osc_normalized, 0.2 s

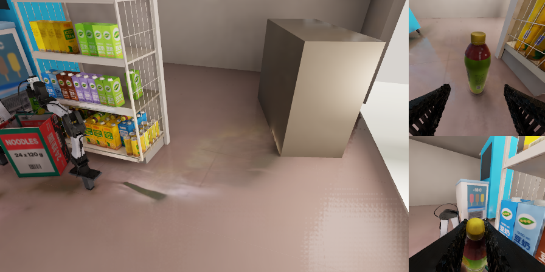R 134 -43 533, 41 88 22, 91 -42 1, 30. L 377 323 69, 90 -23 -38, -25 -97 0, 94. Camera -907 -1571 1074, 80 27 -53, 32 -95 0

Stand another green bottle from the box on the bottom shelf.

[0.038, -0.075, -0.010, 0.052, -0.024, -0.032, 0.47, 0.000, 0.000, 0.000, 0.000, 0.000, 0.000, -1.00]
